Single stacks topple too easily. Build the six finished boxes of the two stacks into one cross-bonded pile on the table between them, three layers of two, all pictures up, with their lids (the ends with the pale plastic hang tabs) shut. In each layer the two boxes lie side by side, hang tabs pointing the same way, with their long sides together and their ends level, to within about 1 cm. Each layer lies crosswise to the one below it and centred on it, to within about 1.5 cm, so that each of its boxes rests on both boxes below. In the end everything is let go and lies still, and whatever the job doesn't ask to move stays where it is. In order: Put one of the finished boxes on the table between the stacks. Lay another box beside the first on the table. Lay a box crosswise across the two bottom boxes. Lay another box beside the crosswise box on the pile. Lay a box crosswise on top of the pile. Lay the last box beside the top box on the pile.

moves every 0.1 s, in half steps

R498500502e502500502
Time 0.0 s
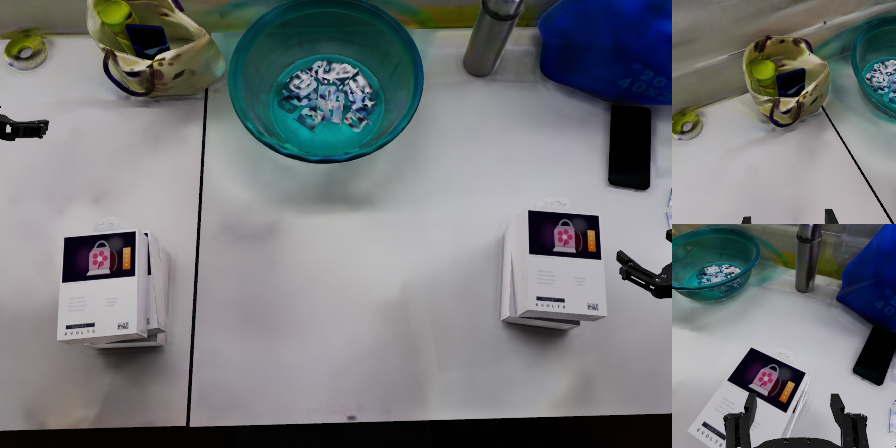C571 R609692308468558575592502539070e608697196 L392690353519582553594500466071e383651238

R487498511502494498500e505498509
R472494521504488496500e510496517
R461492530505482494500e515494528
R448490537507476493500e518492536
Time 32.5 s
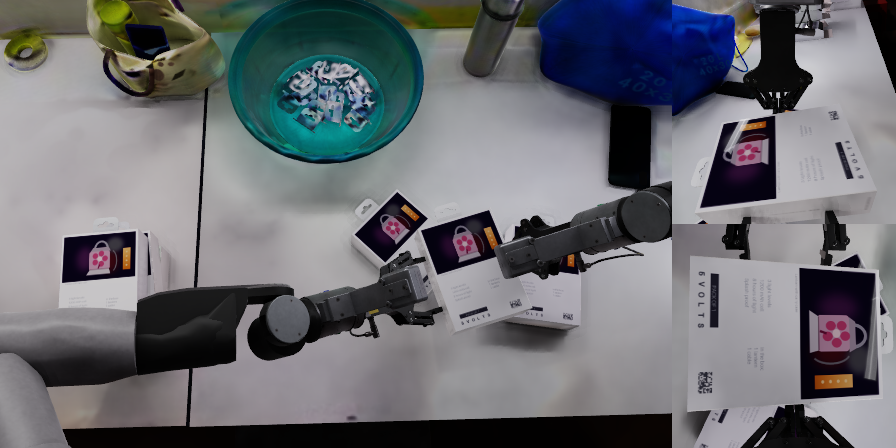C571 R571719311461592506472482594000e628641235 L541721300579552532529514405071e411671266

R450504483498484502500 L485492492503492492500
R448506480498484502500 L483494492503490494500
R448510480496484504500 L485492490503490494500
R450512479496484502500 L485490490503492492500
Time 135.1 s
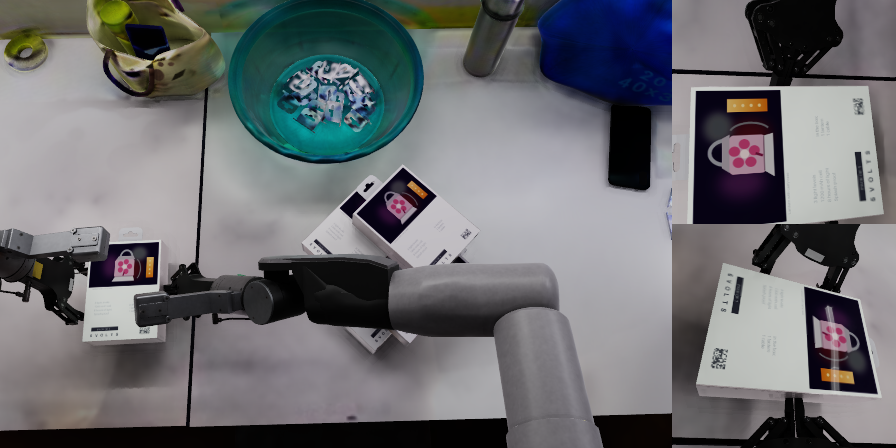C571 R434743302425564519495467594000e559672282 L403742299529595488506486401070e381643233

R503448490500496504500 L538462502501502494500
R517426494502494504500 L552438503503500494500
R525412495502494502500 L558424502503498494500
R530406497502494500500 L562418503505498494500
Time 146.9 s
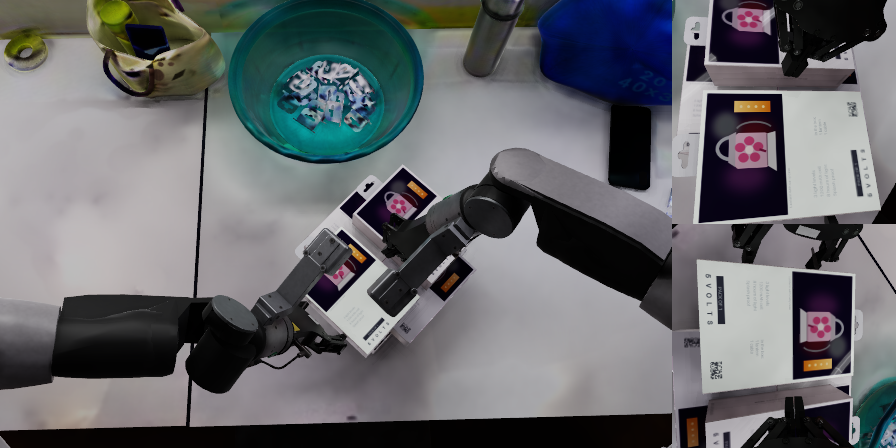C571 R524714311460592504432467566000e612631262 L501726287539590522572485432070e402636264

R503466510 L512500515
R503466508 L516500518
R501476506 L511500511
R500488504 L511500509
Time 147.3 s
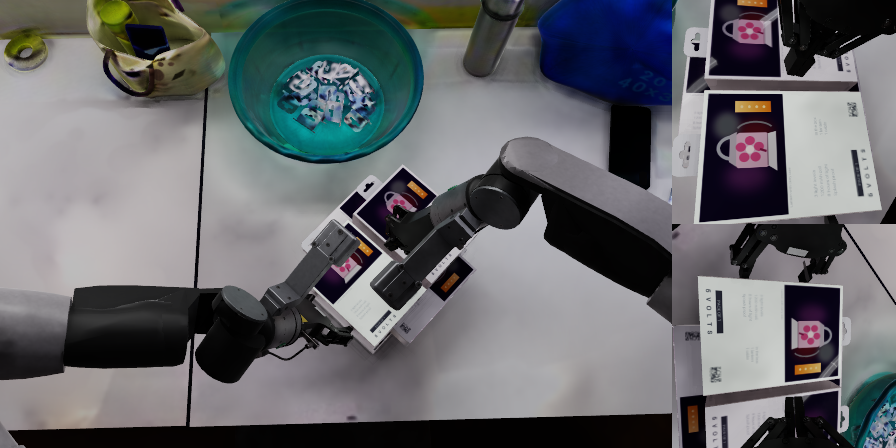C571 R524710312460592505432467566000e612630261 L503726289539590522572486432070e404636266

R500496502 L513502511
R500496502 L513500513
L509500511
R502496502 L498494498e492512497
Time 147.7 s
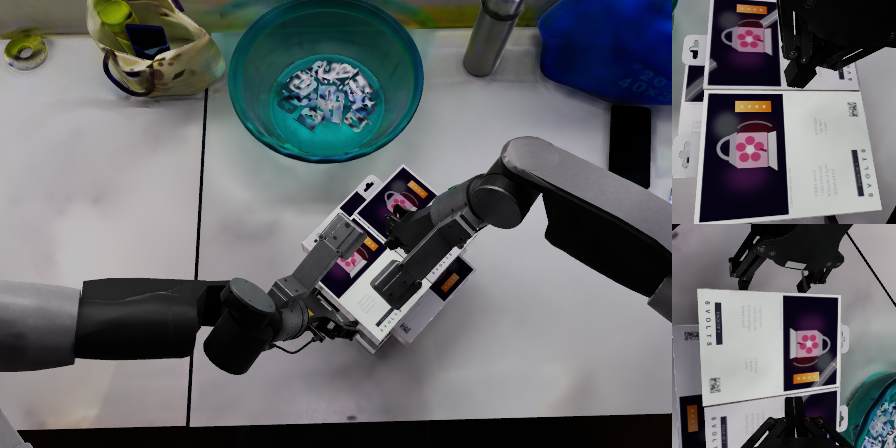C571 R524709312460591505432467566000e612630261 L505725291538590522572486432070e406636268

R504496504 L489488487e481510488
R504496504 L490490485
R502496502 L493486491
L494478495
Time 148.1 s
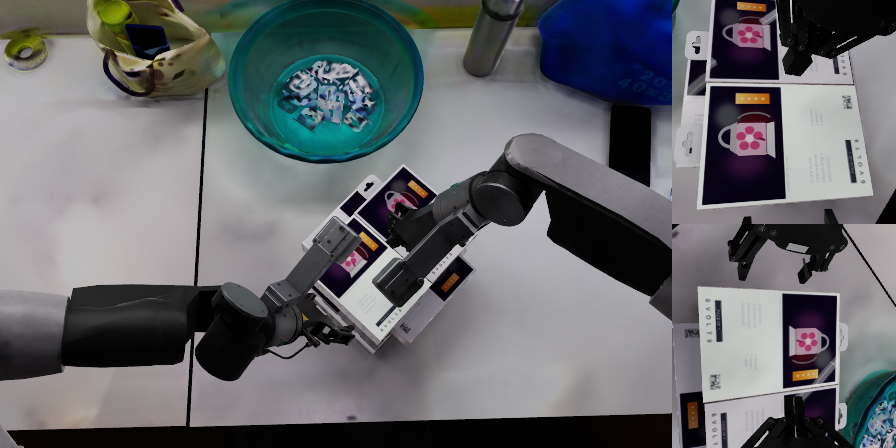C571 R525709313460591505432467566000e612630261 L503723289539590522572485432070e403637266

R500496500 L496474498
L496476498
L496478498
R500498500 L496484498
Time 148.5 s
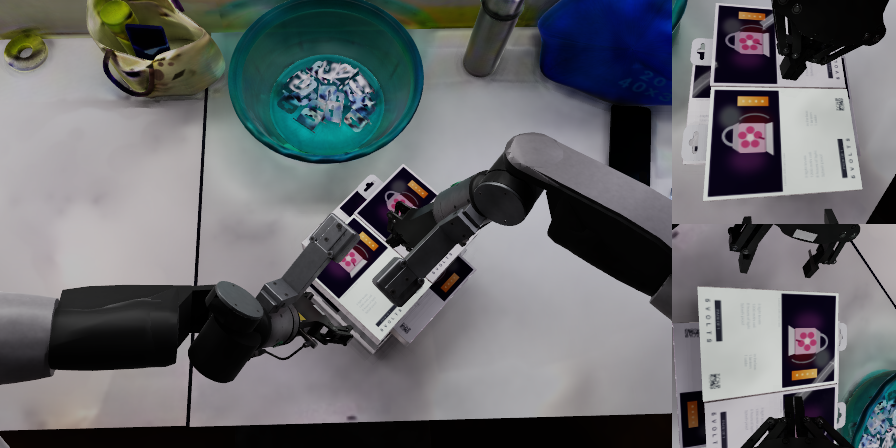C571 R525708313460591505432467566000e612630261 L503719288539590522572485432070e402635264

L498486500e494506495
L498484498e494506495
R500498500 L500486496
L498488498
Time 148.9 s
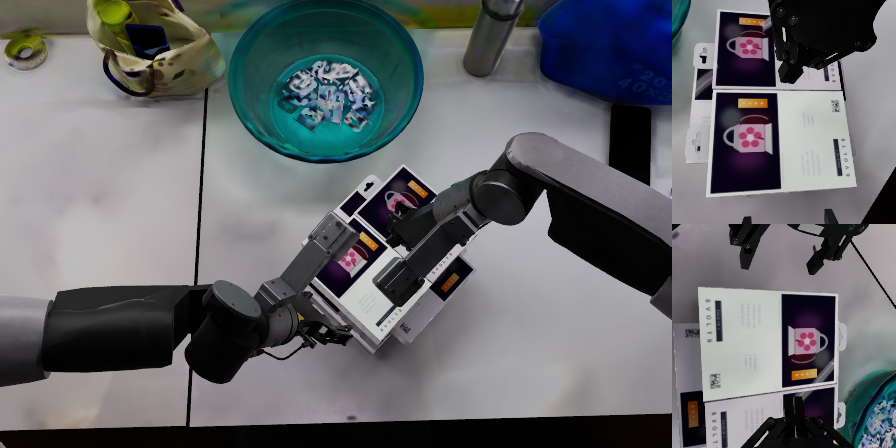C571 R525708313460591505432467566000e612630261 L503716288539590522572485432070e401635263

L498488500
L498488500
L498490500
R500498500 L498490500
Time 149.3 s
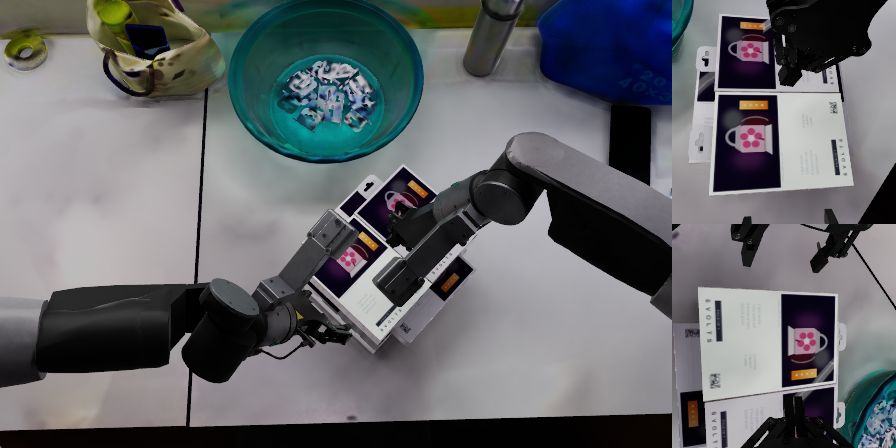C571 R525708313460591505432467566000e612630261 L502714288539590522572485432070e401634263

L498490498
L500490498
L500490500
L498490500e498508500
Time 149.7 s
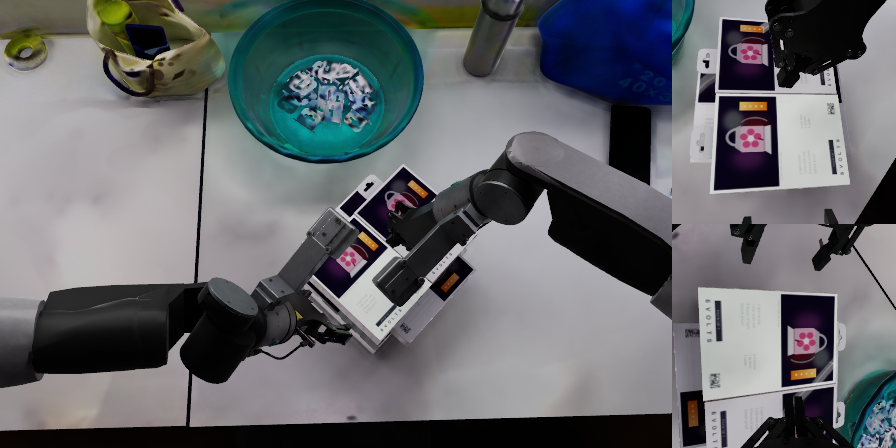C571 R525708313460591505432467566000e612629260 L502712288539590522572486432070e400633262

R500498500 L498490500e496508498
L500492496
L500492496
L498492498
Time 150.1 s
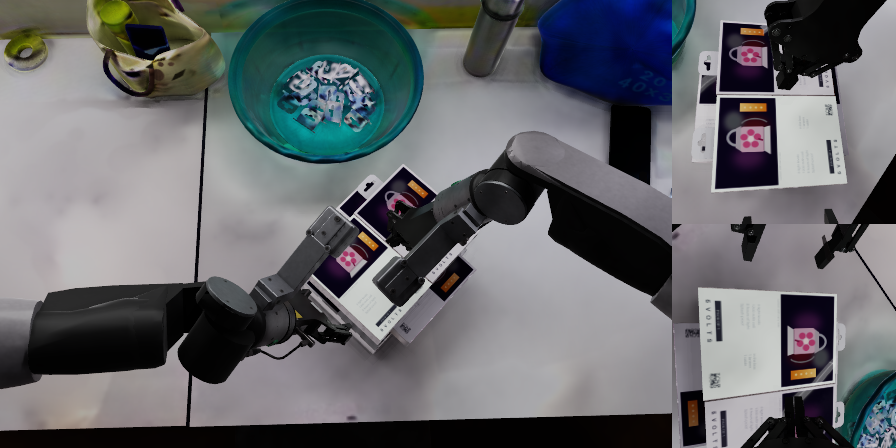C571 R525707313460591505432467566000e612629260 L502711288539590522572485432070e400634262

L498494500
hold
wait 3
R514488499500500500540 L486488499
R528476501500500500540 L472476499
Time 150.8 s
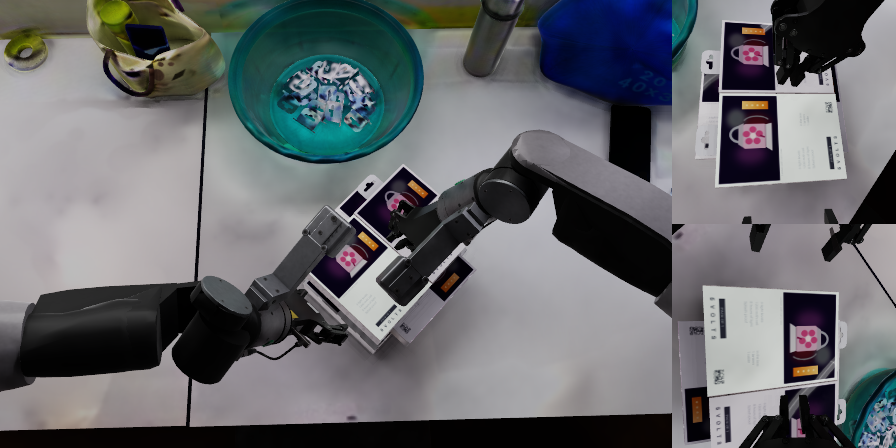C571 R527706313460592505432467566019e614629259 L500709287538590521572486432070e398633259

R546460503500500500540 L454460501
R558452504502500500540 L441450502
R568442507502502500528 L433442505
R572438506502502500515 L429438505
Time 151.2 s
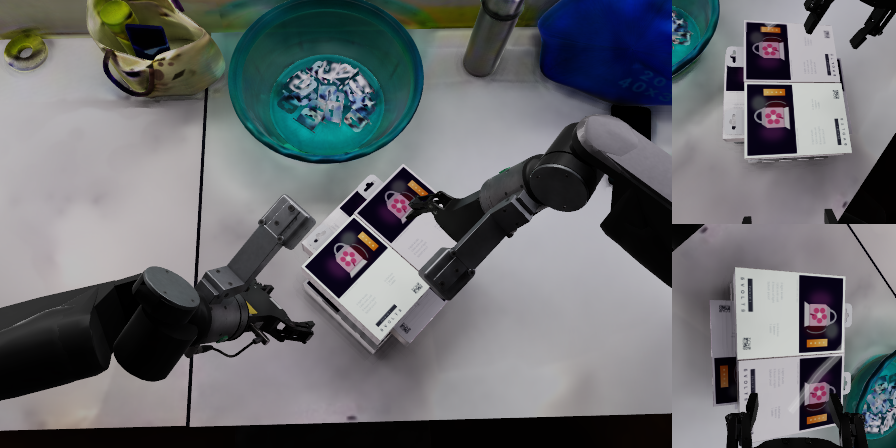C571 R537698312461592504432468566067e618629253 L490701287538590521571485432070e389632248

R565442509e521484458 L433442505e462488420
R560448506e514480463 L439448504e472486427
R538470506 L463470504
R512488505 L487488507
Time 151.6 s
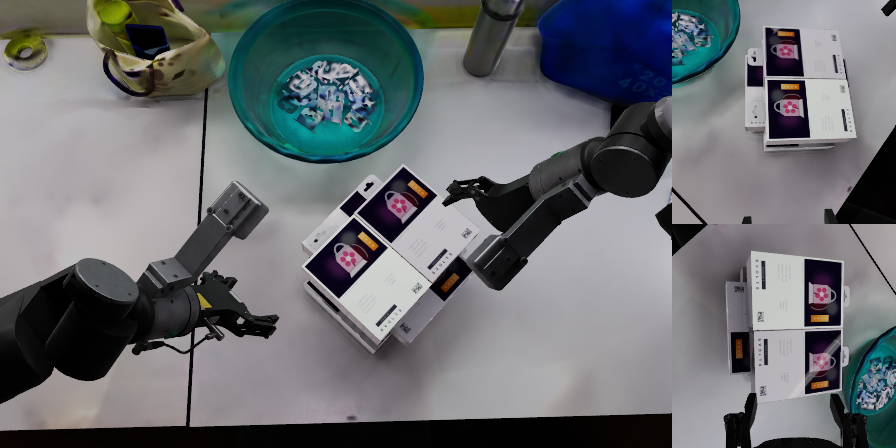C571 R548688314460592506433467566070e621627246 L479691287539590522572486432070e383630234

hold
hold
hold
hold
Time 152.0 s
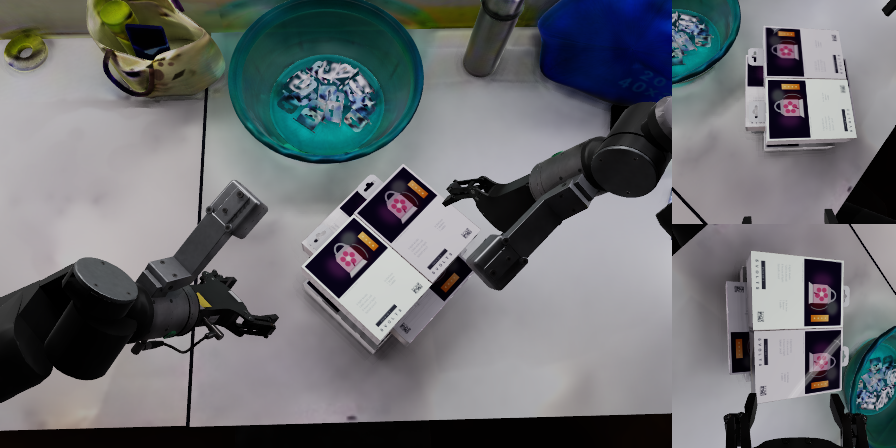C571 R548688314460592506433467566070e621627246 L478691287539590522572486432070e383630234

hold
hold
hold
hold
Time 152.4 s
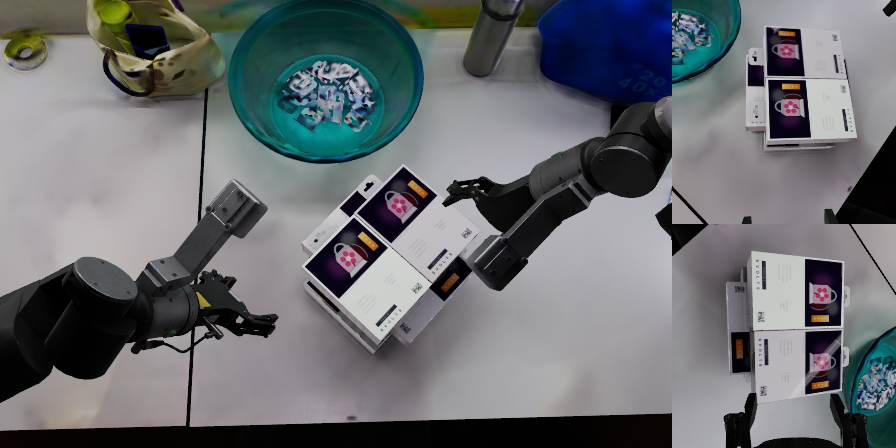C571 R548688314460592505433467566070e621627246 L478691287539590522572486432070e383630234

hold
hold
hold
hold
